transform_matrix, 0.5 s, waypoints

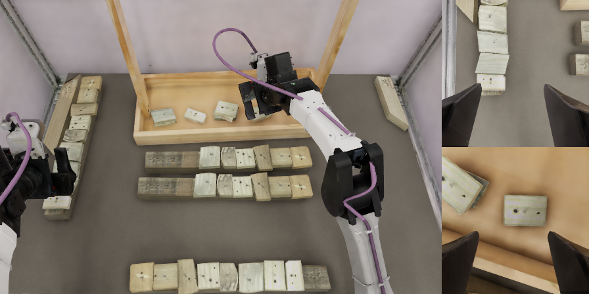R 584 -101 74, 57 27 -77, 38 -92 -4, 85. L 304 386 196, 76 2 -65, 2 -100 0, 80. Camera -20 6 875, 51 1 -86, 1 -100 -1
right matrix: 0.725 0.381 0.574 0.584 0.273 -0.924 0.268 -0.101 0.633 -0.037 -0.773 0.074; gripper: 0.085
left matrix: 0.647 0.024 0.762 0.304 0.013 -1.000 0.021 0.386 0.763 -0.004 -0.647 0.196; gripper: 0.080

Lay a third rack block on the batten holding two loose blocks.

right matrix: 0.700 0.339 0.629 0.603 0.247 -0.941 0.232 -0.105 0.670 -0.006 -0.742 0.067
left matrix: 0.647 0.025 0.762 0.304 0.013 -1.000 0.022 0.386 0.762 -0.004 -0.647 0.196
